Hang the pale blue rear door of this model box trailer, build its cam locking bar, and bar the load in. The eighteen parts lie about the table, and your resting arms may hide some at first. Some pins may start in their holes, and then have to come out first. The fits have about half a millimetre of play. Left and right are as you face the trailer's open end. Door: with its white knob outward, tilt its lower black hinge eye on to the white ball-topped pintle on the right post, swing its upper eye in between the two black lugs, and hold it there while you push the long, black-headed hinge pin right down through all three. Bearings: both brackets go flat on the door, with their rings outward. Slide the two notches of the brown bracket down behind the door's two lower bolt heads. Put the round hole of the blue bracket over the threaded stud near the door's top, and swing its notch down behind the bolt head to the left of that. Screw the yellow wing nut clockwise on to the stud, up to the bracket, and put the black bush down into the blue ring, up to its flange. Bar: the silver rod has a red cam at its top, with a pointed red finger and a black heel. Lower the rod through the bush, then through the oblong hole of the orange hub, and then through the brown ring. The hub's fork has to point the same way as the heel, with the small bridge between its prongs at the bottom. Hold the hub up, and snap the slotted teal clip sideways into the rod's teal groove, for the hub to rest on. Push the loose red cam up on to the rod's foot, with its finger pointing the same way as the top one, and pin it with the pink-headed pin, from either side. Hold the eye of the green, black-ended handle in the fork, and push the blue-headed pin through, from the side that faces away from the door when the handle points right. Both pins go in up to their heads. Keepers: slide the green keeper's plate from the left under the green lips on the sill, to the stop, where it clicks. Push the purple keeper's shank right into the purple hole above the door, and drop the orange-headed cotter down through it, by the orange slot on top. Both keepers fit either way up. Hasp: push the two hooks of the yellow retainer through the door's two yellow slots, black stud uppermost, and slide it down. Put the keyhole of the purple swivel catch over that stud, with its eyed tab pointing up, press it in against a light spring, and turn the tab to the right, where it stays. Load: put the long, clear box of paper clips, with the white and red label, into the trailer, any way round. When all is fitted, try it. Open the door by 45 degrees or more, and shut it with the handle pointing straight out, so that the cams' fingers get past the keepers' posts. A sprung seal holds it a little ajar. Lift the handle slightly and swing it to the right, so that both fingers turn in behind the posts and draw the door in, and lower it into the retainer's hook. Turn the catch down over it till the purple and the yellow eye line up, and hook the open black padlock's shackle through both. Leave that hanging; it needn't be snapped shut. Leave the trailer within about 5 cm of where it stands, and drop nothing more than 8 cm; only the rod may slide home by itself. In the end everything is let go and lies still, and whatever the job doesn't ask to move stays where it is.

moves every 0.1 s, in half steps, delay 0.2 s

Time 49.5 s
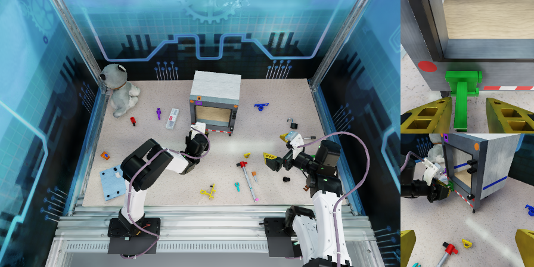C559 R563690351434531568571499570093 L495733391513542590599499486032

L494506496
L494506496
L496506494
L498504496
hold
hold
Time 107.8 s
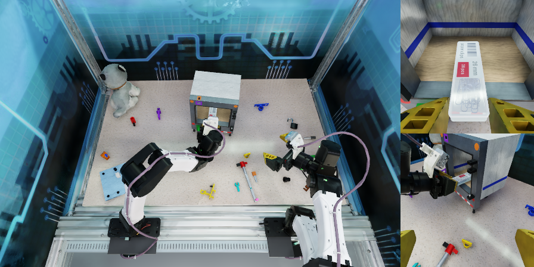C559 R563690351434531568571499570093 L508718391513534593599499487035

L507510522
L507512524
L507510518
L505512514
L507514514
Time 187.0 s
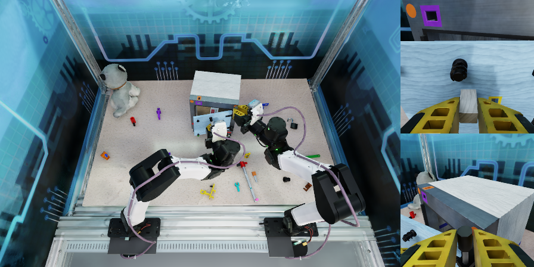C559 R531683388436500577577500564012 L508703381480511597598500520015

R500494500
R500494500
R500494500
R500502500500500500490
R500508500498500498490
R500514500
R500516500
R500522500494500498490
R500526500492500498490
R500526500494500498490 L498500502
R500526500494500496490 L494502504500498498490
R500526500494500496490 L496502502
R500526500494500496490
R500526500494500498490
R500526500494500498490
R500524500494500498490
R500520500
R500520500
R500520498
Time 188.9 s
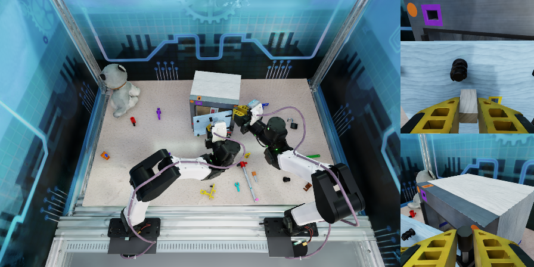C559 R531683389436501577577500564012 L508703381480511597598499521015

R500520498
R500518498
R500518500
R500516500494500498490
R500512498
hold
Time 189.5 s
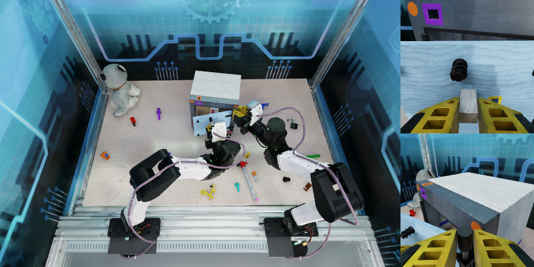C559 R531685389436502577577501564012 L508703381479511597598499521015

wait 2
R500506500
R500512500500500500490
R500518500
R500524500
R500528500
R500534502494500496490
R500538502492500496490
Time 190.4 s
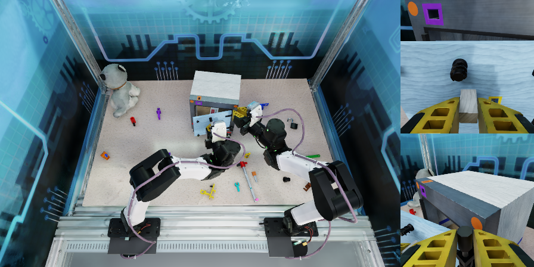C559 R531686389436500577577500564012 L508703381479511597598499521015

R500540502490500497490
R500538500490500497490
R500538500490500495490
R500538500490500495490
R500540500490500495490
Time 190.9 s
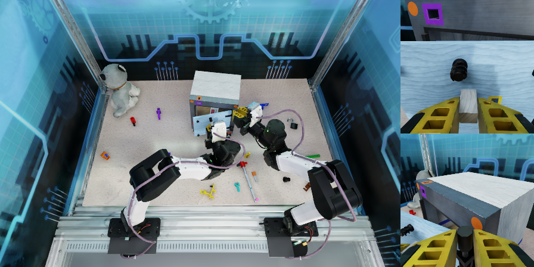C559 R531686389436500577577500564012 L508703381479511597598499521015

R500540500490500495490
R500538500490500495490
R500538500490500495490
R500538500490500495490
R500538500490500495490
R500536500490500495490
R500536500490500495490
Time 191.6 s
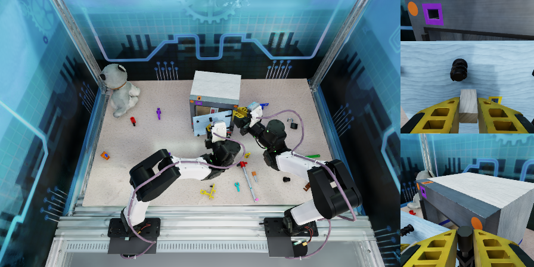C559 R531686388436499577577500564012 L508703381479511597598499521015

R500536500490500495490
R500534500490500495490
R500536500490500495490
R500536500490500495490
R500536500490500495490
R500536500490500495490
R500536500488500495490
R500536502488500495490
R500530500490500495490
R500526500492500494490
R500526500490500495490
R500526502488500493490
R498528502488500493490
R498528502488500493490
R500528500490500495490
R500528502490500495490
R500528502490500495490
R500528500490500495490
R500528500490500495490
R500528500490500495490
R500528500490500495490
R500528500490500495490
R500528500490500495490
R500528500490500495490
R500528500490500495490
R500528500490500495490
R500528500490500495490
R500528500490500495490
R500528500490500495490
R500528500492500496490
R500528500492500496490 L500498500
R500528500492500496490 L504498498500502502490
R500530500492500496490 L506498496
R500530500492500496490 L506498496
R500530500492500496490 L504498498
R500530500490500497490 L504498498
R500530500490500497490 L504498498
